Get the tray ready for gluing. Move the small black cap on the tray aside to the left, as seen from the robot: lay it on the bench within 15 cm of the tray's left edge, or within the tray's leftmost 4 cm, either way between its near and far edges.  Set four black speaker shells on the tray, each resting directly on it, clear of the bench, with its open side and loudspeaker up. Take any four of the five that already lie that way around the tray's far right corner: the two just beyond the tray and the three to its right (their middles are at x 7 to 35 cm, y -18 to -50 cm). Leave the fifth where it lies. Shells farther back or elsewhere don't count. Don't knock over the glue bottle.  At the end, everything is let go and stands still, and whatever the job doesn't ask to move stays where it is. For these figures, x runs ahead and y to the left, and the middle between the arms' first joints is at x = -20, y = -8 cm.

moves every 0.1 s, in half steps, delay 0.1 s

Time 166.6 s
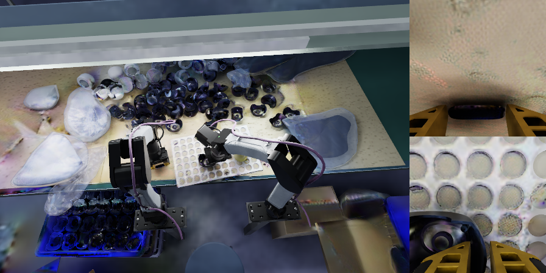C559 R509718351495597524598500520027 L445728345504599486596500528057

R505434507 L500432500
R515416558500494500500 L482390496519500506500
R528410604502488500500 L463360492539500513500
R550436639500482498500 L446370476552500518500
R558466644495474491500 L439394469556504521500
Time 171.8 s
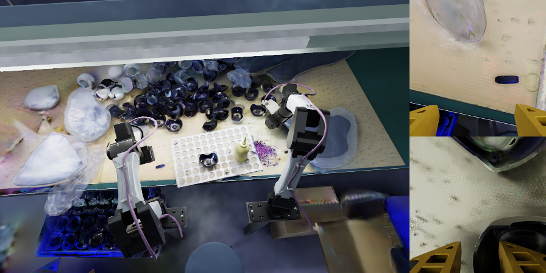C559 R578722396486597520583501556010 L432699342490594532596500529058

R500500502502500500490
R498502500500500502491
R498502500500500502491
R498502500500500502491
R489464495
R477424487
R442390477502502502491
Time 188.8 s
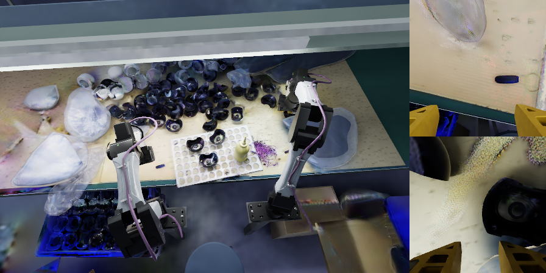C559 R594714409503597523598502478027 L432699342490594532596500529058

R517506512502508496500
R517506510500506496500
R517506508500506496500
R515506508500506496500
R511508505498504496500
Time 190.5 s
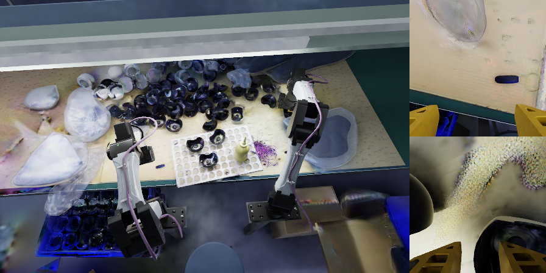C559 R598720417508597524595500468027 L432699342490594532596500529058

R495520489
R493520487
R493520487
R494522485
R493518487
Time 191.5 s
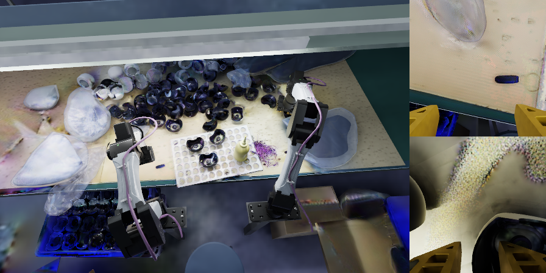C559 R597723416508597523595500468027 L432699342490594532596500529058

hold
R500500500500500500472
R500500500500500500472
R500500500500500500490
R500502500500500502492
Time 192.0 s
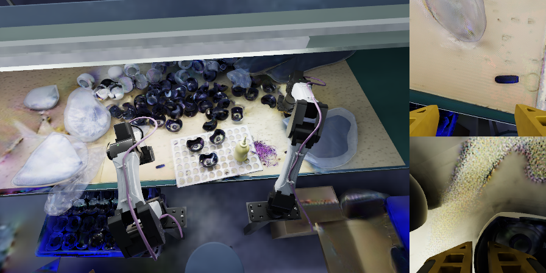C559 R597722416509597523595499468008 L432699342490594532596500529058

R500502500500500502492
R500502500500500502492
R500462500
R500422500
R467388488502504502492
R433368474502508502492
R380398444500512502492
R347412432502516500492
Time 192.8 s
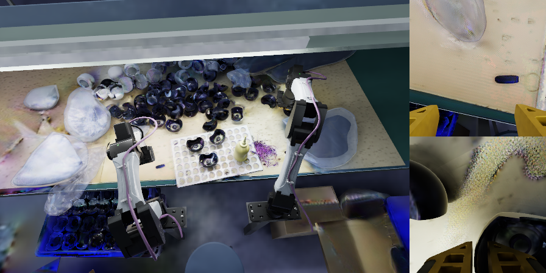C559 R585711413508597521594499466008 L432699342490594532596500529058

R336432421504520500492
R343452426506526499492
R355464429506530499492
R361466432506534497492
R361462434508534497492
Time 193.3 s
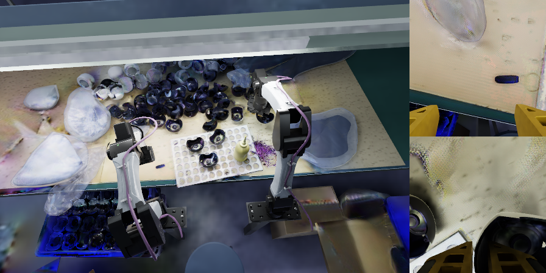C559 R552709401510598518592498460008 L432699342490594532596500529058

R361458432508536499492
R392484437506532499492
R426510445504530498492
R474530465504524496492
R506540487504520496492
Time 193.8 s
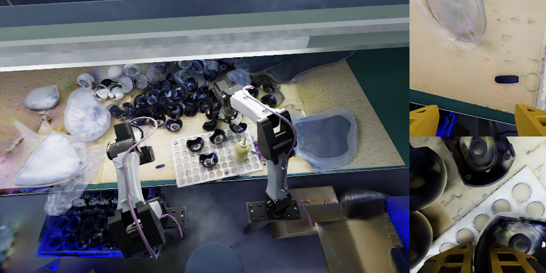C559 R526712389512598518587498450008 L432699342490594532596500529058

R514532502506514497492
R511524509508508499492
R511514509506506497492
R511506505504504496492
R512500503
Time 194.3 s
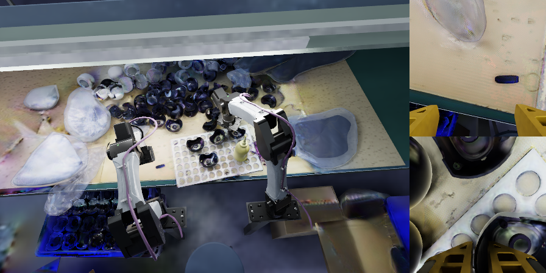C559 R526717389512597520584500446008 L432699342490594532596500529058

R514500500
R514498498
R514498498
R512498497
R510498499
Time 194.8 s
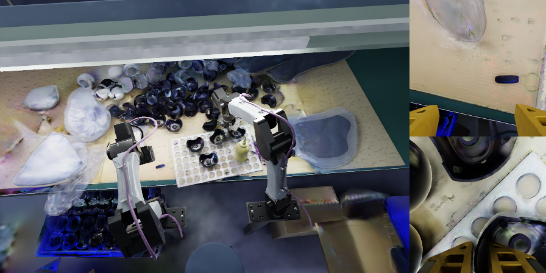C559 R527718390514597521584500446008 L432699342490594532596500529058

R508498499
R506496499
R504496498
R500496498
R500496498
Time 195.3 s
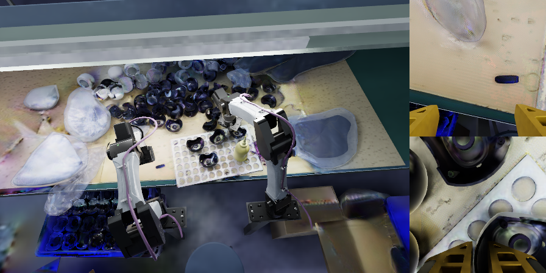C559 R528718389515597520584499445008 L432699342490594532596500529058

R500496498
R500496498
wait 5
R500502498
R498508500
R500508500500500500520
R498506502500500500520
R498468502502500502516
R500432502
R533398490506492499506
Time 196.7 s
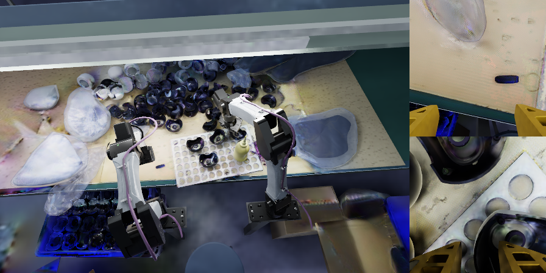C559 R529716388516597518584496445028 L432699342490594532596500529058

R565368481516484498506
R607378460523474495511
R635410443521466488509
R644454438520458484512
R638472452524454485508
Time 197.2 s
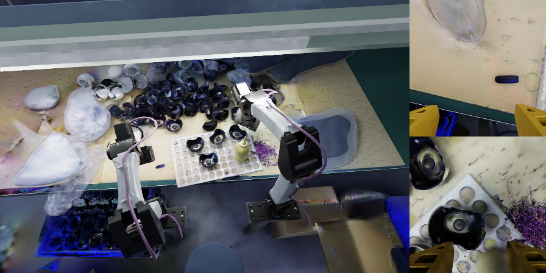C559 R554698375517594529588499453046 L432699342490594532596500529058

R629478465530450487512
R617474477535446490508
R587472494533448494508
R560476505530450497505
R519478524524456499500
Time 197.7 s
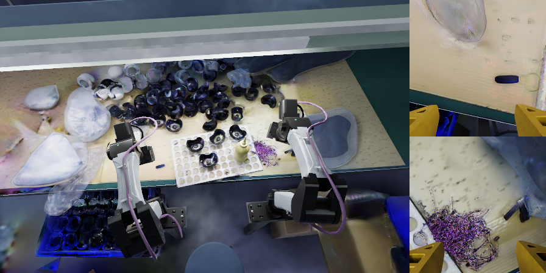C559 R580696364519589541593496465059 L432699342490594532596500529058

R492484531520464502500
R480482538518472502500
R480484536518478504500
R482484532516484504500
R482484530516486504500
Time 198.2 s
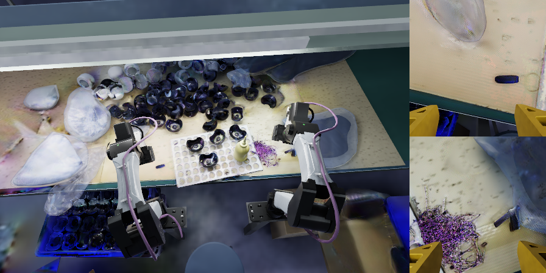C559 R581696364514588545597497476059 L432699342490594532596500529058

R487486527514490504500
R492488521512494503500
R494492513508496501500
R497496506
hold
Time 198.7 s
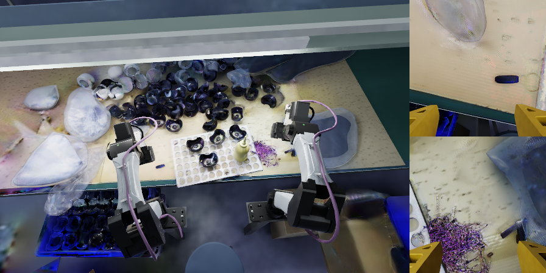C559 R579694368511585551598500480059 L432699342490594532596500529058

hold
hold
hold
hold
hold
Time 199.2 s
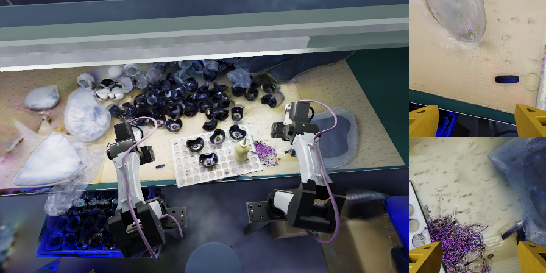C559 R579694368511585551598500480059 L432699342490594532596500529058

hold
hold
hold
hold
hold
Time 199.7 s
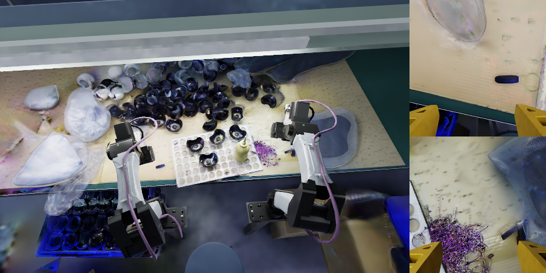C559 R579694368511585551598500480059 L432699342490594532596500529058

hold
hold
hold
hold
hold
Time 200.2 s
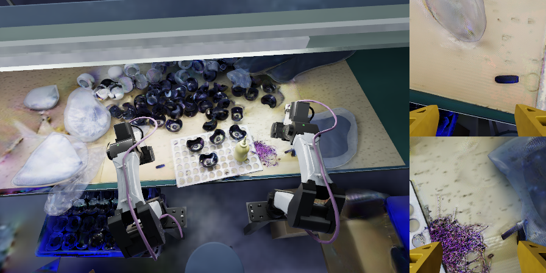C559 R579694368511585551598500480059 L432699342490594532596500529058

done
